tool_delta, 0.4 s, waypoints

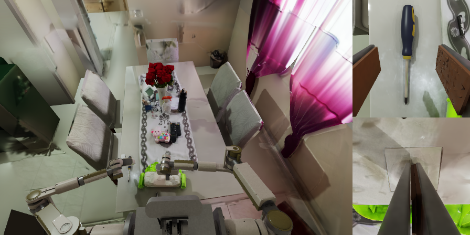R -58 1230 472, 0 100 0, -100 0 1, 0. L -360 1173 548, -5 91 41, 99 0 13, 53. Camera 1302, 0 77 64, 100 0 0

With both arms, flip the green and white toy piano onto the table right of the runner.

R501501470500499500547 L498499502501500500499
